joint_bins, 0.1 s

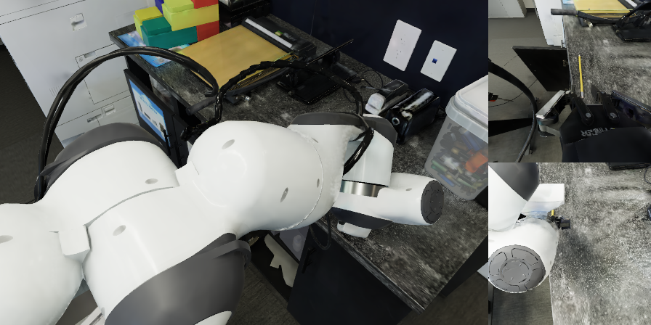R joints -9 52 6 -80 50 120 55, 726 96 64, 6 73 -68, 100 -5 4, 44. Camera 275 -223 763, 39 52 -76, 80 -60 0

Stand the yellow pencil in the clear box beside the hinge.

128 127 128 127 128 129 128 128
